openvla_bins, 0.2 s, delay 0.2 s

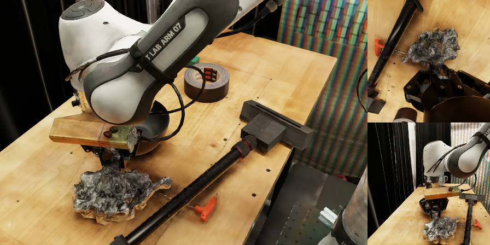R -148 82 779, 2 75 66, -99 -9 12, 35. Camera 639, 0 -74 -67

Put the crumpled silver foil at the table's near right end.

128 128 128 128 127 129 0
